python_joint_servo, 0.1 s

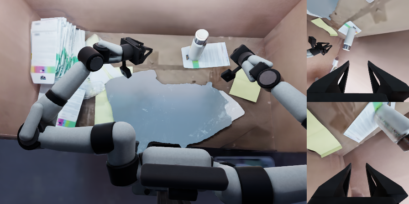R joints -92 76 -93 -113 -39 0 -36, 512 -275 183, 68 -6 -73, 47 80 37, 39. L joints -28 81 -7 -138 -77 -43 0, 490 122 243, 53 -64 -56, 62 74 -26, 50. Torso joints 467. Base. Camera 100 54 903, 25 4 -97, 5 -100 -3
right.servo_j([-1.606, 1.333, -1.625, -1.979, -0.682, 0.005, -0.622])
right.gripper.move(0.039)
left.servo_j([-0.485, 1.421, -0.130, -2.404, -1.337, -0.749, -0.008])
left.gripper.move(0.050)
torso.move(0.467)
base.move(0.000, 0.000, 0.000)

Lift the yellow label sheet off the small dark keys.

right.servo_j([-1.584, 1.311, -1.583, -1.937, -0.564, 0.018, -0.693])
right.gripper.move(0.040)
